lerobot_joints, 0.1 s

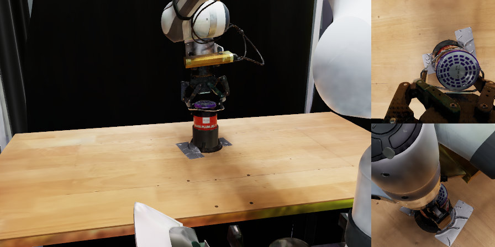R joints 8 47 2 -73 -5 112 13, 693 101 103, -17 -10 -98, 1 99 -10, 83. Camera -320 298 435, 93 -12 -34, -13 -99 -1
{"j1.pos": 7.9, "j2.pos": 47.2, "j3.pos": 2.3, "j4.pos": -73.1, "j5.pos": -5.5, "j6.pos": 111.7, "j7.pos": 12.6, "grip.pos": 100}

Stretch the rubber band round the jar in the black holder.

{"j1.pos": 6.4, "j2.pos": 56.3, "j3.pos": 3.8, "j4.pos": -57.7, "j5.pos": -2.9, "j6.pos": 102.1, "j7.pos": 9.2, "grip.pos": 100}
